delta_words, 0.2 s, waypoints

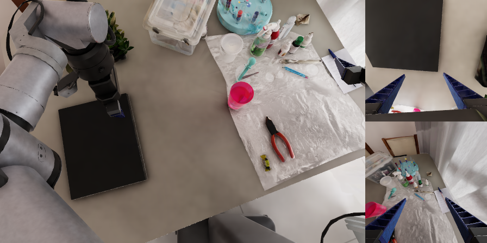R 417 508 291, -13 58 80, 99 1 15, 103. L -177 644 233, 5 98 -18, -26 19 95, 103. Camera 708, 0 97 26, 100 0 0

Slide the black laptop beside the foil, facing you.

L right 3 tipaway 0 open 1
